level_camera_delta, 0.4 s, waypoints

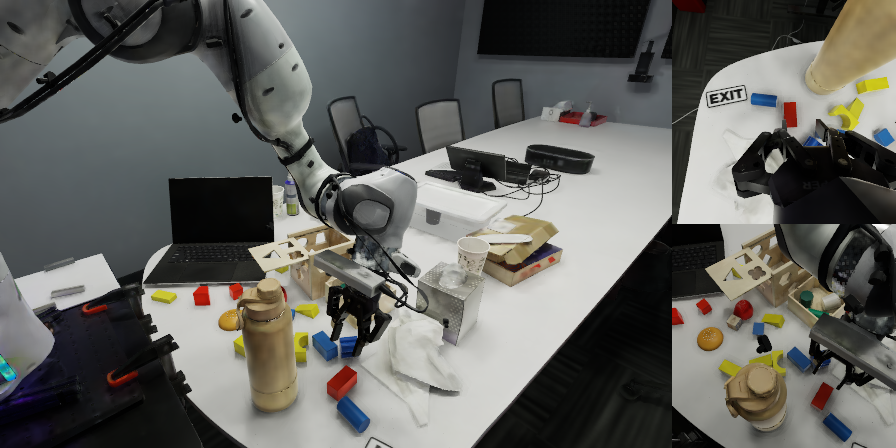R 13 537 554, -29 92 -27, -72 -3 69, 54. Camera 630, 0 44 90, 100 1 0

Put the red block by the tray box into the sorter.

R512518491497496498499
